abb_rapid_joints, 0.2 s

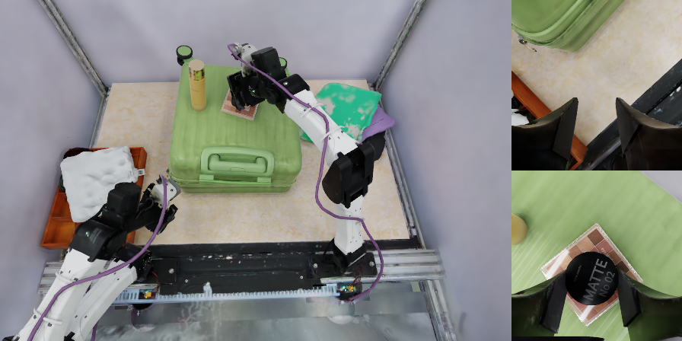R joints 31 116 118 -38 -8 1, 471 -6 256, 61 53 -59, 58 -80 -11, 61. L joints -24 26 34 -52 10 20, 149 223 140, 56 -44 -70, -71 -70 -12, 49. Camera -150 -17 956, 46 -3 -89, -3 -100 1
T_ROB_R: MoveAbsJ [30.7,116.0,118.3,-38.1,-7.6,1.0], vmax, fine, tool0;
T_ROB_R: g_MoveTo 61.4;
T_ROB_L: MoveAbsJ [-24.2,26.2,34.1,-52.2,9.9,20.3], vmax, fine, tool0;
T_ROB_L: g_MoveTo 48.6;

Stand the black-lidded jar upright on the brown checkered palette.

T_ROB_R: MoveAbsJ [30.5,114.2,115.0,-35.3,-7.4,1.2], vmax, fine, tool0;
T_ROB_R: g_MoveTo 50.9;
T_ROB_L: g_MoveTo 49.5;
